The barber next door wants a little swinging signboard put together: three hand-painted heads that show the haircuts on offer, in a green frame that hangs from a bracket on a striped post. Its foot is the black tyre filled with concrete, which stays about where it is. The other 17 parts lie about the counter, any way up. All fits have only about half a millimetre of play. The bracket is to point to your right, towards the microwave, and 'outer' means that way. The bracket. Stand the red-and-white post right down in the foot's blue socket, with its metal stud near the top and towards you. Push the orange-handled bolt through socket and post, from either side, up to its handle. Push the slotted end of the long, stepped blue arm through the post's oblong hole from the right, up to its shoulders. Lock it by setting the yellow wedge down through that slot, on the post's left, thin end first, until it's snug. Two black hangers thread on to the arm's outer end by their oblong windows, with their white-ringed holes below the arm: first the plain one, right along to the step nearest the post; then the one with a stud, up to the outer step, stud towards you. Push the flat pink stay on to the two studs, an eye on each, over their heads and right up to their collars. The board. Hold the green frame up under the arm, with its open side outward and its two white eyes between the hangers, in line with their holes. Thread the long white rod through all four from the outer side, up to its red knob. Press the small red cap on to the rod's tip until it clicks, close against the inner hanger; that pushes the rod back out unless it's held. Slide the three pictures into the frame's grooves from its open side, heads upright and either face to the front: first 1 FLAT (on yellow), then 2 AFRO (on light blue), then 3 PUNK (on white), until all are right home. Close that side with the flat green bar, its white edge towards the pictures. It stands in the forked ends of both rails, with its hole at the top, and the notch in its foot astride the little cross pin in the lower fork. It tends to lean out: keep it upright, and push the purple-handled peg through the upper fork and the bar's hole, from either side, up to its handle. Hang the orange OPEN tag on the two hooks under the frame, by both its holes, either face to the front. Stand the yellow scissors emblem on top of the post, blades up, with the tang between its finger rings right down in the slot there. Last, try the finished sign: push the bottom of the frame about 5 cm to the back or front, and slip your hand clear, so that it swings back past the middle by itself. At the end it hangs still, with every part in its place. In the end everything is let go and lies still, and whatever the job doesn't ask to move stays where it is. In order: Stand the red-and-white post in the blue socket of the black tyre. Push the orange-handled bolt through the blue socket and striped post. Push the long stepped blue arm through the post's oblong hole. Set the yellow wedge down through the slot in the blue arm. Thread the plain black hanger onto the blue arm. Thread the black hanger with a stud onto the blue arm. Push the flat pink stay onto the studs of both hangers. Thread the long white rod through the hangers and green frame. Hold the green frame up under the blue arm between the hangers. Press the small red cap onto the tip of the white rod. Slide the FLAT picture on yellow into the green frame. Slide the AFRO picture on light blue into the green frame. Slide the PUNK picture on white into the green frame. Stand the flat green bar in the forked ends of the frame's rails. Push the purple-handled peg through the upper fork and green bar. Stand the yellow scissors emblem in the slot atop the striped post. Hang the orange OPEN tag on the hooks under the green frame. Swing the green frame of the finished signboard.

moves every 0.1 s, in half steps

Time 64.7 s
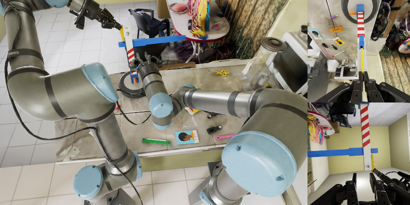C556 R482634406473514595404494474032 L456624442572568513483500598006

L500506500
L500506500
L500506500
L500506500
L500506500
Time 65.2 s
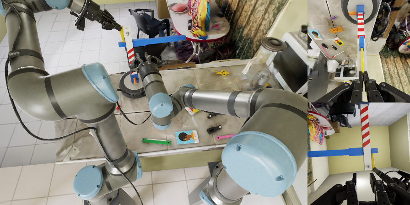C556 R482634406473514595404494474032 L456626442572568513483500598006

L500506500
L500506500
hold
L500504500
hold
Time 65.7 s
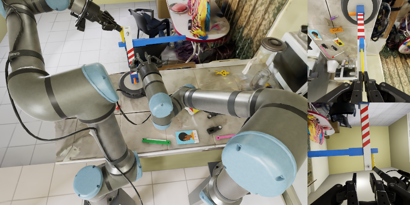C556 R482634406473514595404494474032 L456627442572568513483500598006

L500506500
L500506500
L500504500
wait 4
L500508500
L500516500
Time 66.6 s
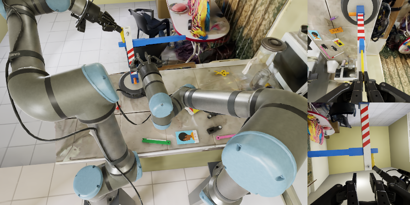C556 R482634406473514595404494474032 L456628442572568513483500598006

L503520501
L503514501
L503512501
L502514499
L502516499
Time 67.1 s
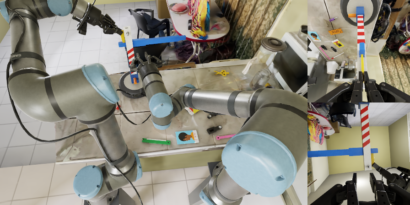C556 R482634406473514595404494474032 L456632442572568513483500598006

L502514499
L503512501
L503512501
L503512501
L503512501
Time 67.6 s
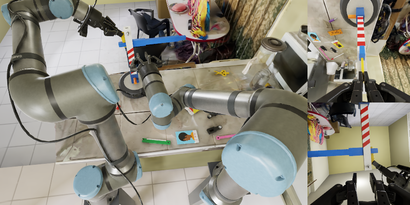C556 R482634406473514595404494474032 L456634442572568513483500598006

L503510501
L503508501
L503508498
L503508498
L503508498
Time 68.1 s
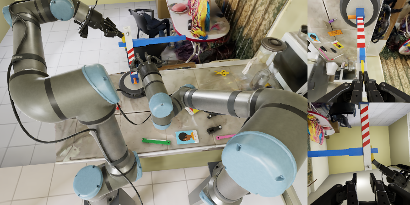C556 R482634406473514595404494474032 L456636442572568513483499598006

L503508501
L503506501
L503506501
L503508501
L503510501
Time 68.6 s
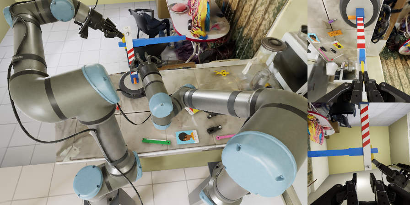C556 R482634406473514595404494474032 L456636442572568513483499598006

L503510501
L504508499
L504508499
L504506499
L504504499
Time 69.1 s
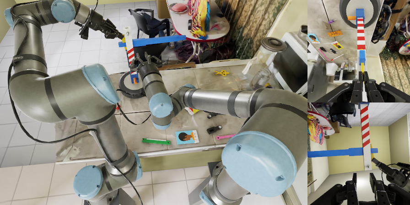C556 R482634406473514595404494474032 L456637442572568513482499598006

L503504501
L503504501
L503504498
L503504498
L503504501
L503502501
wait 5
L503502501497500499520
L503502501497500499520
L503502501500500500520
L498504501500500500509
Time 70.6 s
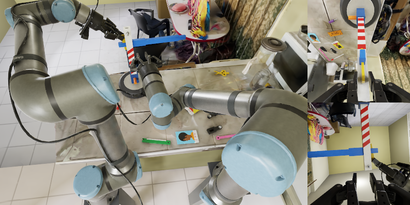C556 R482634406473514595404494474032 L456637442572568513483500598027

hold
hold
hold
hold
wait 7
R518518491491504504528 L489488498
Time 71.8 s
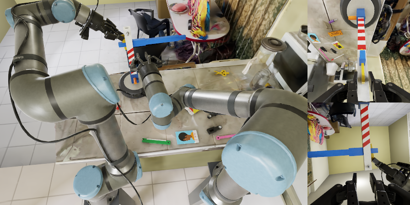C556 R482634406473514595404494474032 L456638442572568513483500598027

R533536481482510505528 L475476495
R559562466469518511528 L458460491
R571576459463522512515 L451454491
R586592449458528516500 L455458493
R591598446455532515500 L465468494
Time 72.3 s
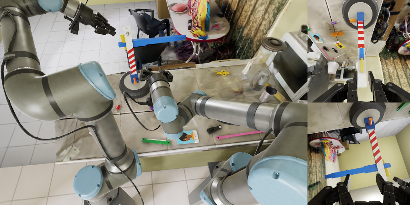C556 R496651397486538591402481493060 L447629441572568513482500598027

R596602442457538514500 L482484495
R596600442458542513500 L493494497
R597602444463546510500
R596600445465546508500
R596602445470548505500
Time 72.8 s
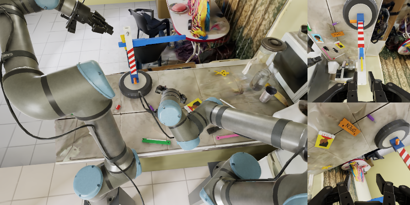C556 R518675384510564576409476533060 L445628440572568513482500598027

R596600442472550504500
R596602442476552499500
R596600442477552498500
R596600442481552493500
R596600442483552492500
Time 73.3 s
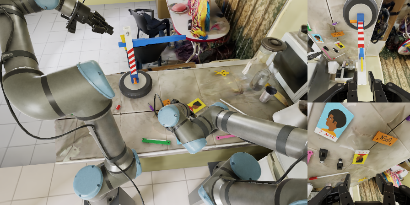C556 R539698371538576553430487570060 L445628440572568513482500598027

R596600442487552487500
R596602442490550485500
R588594445494546483500
R582584449495540484500
R563564461497530488500
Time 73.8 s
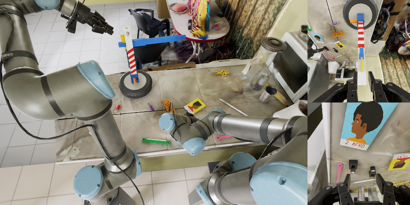C556 R558717359560574531456498590060 L445628440572568513482500598027

R550552470498524489500
R526526485500512493500
R513510494499506496500
hold
hold
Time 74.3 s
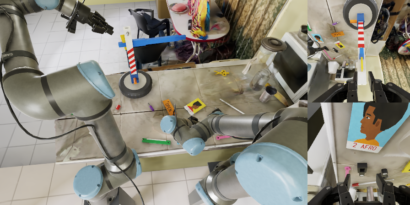C556 R564724355567571524466501594060 L445628440572568513482500598027

hold
hold
R509510503
R520520509
R531532511
R535536513
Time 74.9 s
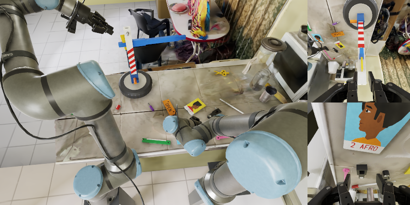C556 R567728357567571524466500594060 L445628440572568513482500598027

R535536510
R533534510
R526526507
R520522506
R511512502500498500460
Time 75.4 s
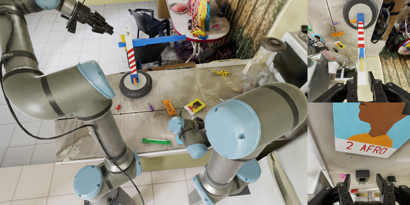C556 R573734359567571524466500594059 L445628440572568513482500598027

R507506500500498500460
R502500499500500500460
R502500499500500500460
R500500500500500500470
R500500500500500500470
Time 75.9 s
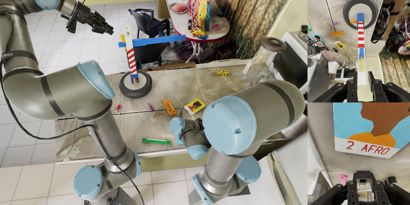C556 R574734359566571525465500594030 L445628440572568513482500598027

R500500500500500500470
hold
hold
hold
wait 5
R500484500
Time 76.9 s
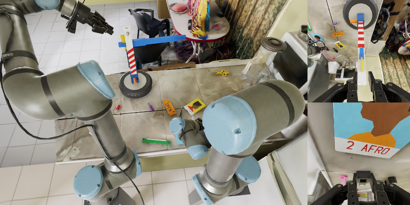C556 R574734359566571525465500594030 L445628440572568513482500598027

R500468500
R499444503
R497434507499500503490
R493430526498502511490
R490434543496502519490
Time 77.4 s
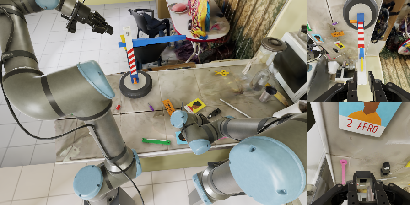C556 R573721362564574523466500594030 L445628440572568513482500598027

R483432573492504532490
R478428591488504541490
R474420610486504548490
R473418613487504549490
R472416618488504551490
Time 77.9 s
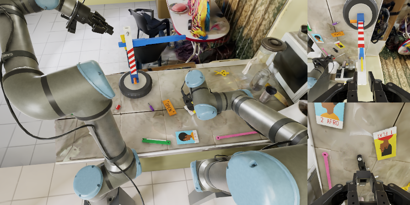C556 R568706381539591515468498595030 L445628440572568513482500598027

R471416617488506551490
R471416617485504550490
R473416616485504550490
R473416616485504550490
R473416616488506551490
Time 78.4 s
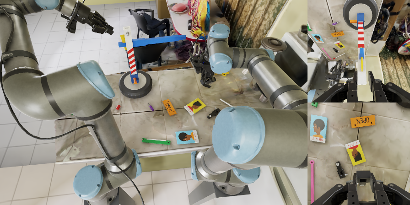C556 R561685410496600502474497596030 L445628440572568513482500598027

R473414616488506551490
R473416616486506552490
R471414617485504550490
R471416617485504550490
R473416616487504549490
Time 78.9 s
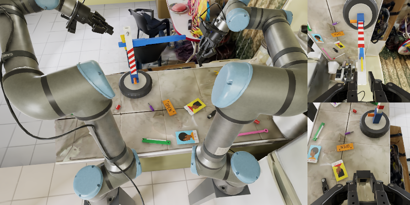C556 R555667434461592493479498598030 L445628440572568513482500598027

R474418615487506549490
R478428598490504543490
R482438586491504537490
R483456559493502526490
R483466547494502520490
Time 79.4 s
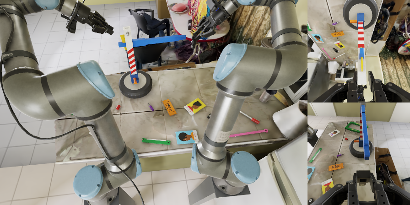C556 R550651456433573488482500598030 L445628440572568513482500598027

R471482519498500511490
R461492506
R469500496
R486498500
hold
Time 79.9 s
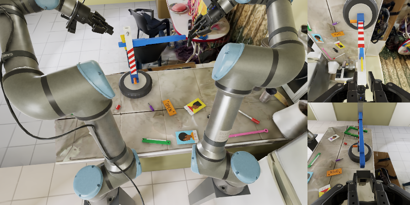C556 R544649458430570487482500598030 L445628440572568513482500598027

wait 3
R490496499
R481498496
R475498495
R477500494502502499490
R481498496
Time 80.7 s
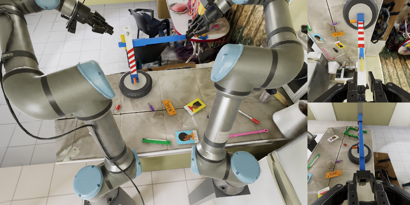C556 R540649458430570488483500599030 L445628440572568513482500598027

R481498496
R481498496
R480500494
R483500496
R484500498
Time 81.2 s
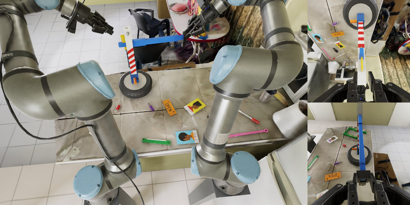C556 R536648457430570489483499599030 L445628440572568513482500598027

R486500497
R485500495
R488500496
R489500498
R492500498
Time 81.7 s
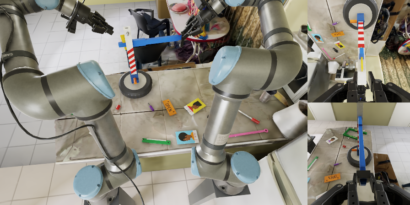C556 R533648456430570489483499599030 L445628440572568513482500598027

R491500497
R491500497
R491500497
R493500497
R494500499
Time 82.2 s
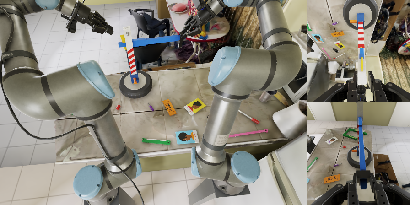C556 R531648456430570489483499599030 L445628440572568513482500598027

R494500499
R493500500
R493500497
R493500497
R493500497
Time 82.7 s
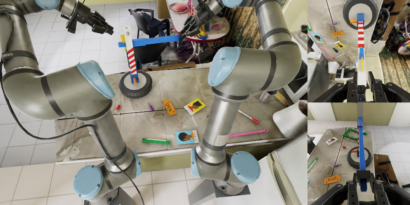C556 R530648456430570489483499599030 L445628440572568513482500598027

R496500501
R497500499
R496500498
R494500499
R493500497
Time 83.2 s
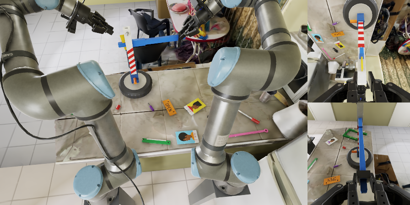C556 R529648456430570489483499599030 L445628440572568513482500598027

R494500499
R494500499
hold
hold
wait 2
R488500496
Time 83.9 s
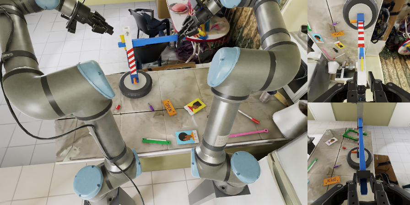C556 R528648456430570489483499599030 L445628440572568513482500598027

R477498494
R467498493
R476498496
R476500496
R475500495
